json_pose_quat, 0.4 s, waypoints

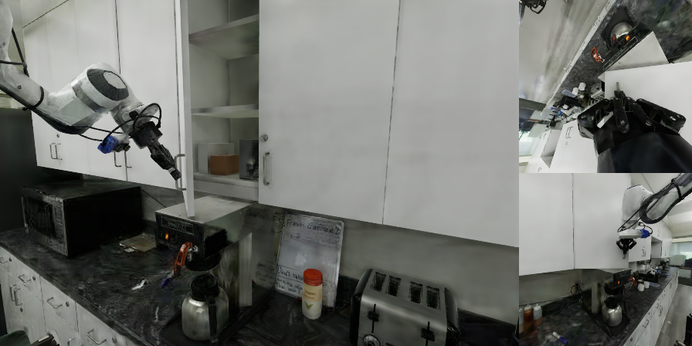R 523 83 576, 42 -37 -83, 65 76 -1, 9. Camera 111 -585 688, 76 64 -14, 64 -76 1
{"arm": {"position": [0.523, 0.083, 0.576], "rotation": [0.273, 0.330, 0.898, -0.103], "gripper": 0.009}}

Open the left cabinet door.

{"arm": {"position": [0.461, 0.136, 0.577], "rotation": [0.272, 0.406, 0.863, -0.125], "gripper": 0.000}}
